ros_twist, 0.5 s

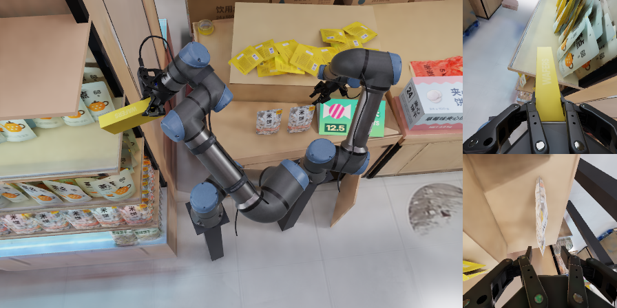R 392 -513 893, 6 68 -73, -94 28 18, 55. L 222 371 1531, 22 60 -77, 97 -11 20, 39. Camera -491 361 2463, 42 -18 -89, -39 -92 0

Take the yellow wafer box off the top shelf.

right_twist: {linear: {x: 0.000, y: 0.000, z: 0.000}, angular: {x: 0.00, y: 0.00, z: 0.00}}
right_gripper: {position: 0.056}
left_twist: {linear: {x: -0.058, y: -0.083, z: 0.001}, angular: {x: -0.18, y: 0.08, z: -0.08}}
left_gripper: {position: 0.000}
